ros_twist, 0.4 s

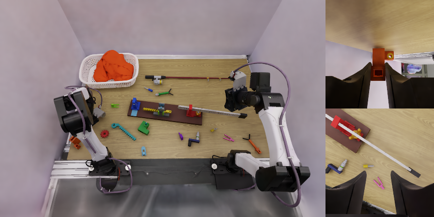R 248 -278 216, 58 27 -77, 42 -91 1, 43. L 179 474 41, -40 28 -87, -56 -83 -1, 24. Camera -183 49 938, 49 -1 -87, -1 -100 1

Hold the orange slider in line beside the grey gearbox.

right_twist: {linear: {x: 0.000, y: 0.000, z: 0.000}, angular: {x: 0.00, y: 0.00, z: 0.00}}
right_gripper: {position: 0.043}
left_twist: {linear: {x: -0.001, y: 0.000, z: 0.002}, angular: {x: 0.00, y: 0.00, z: 0.00}}
left_gripper: {position: 0.000}
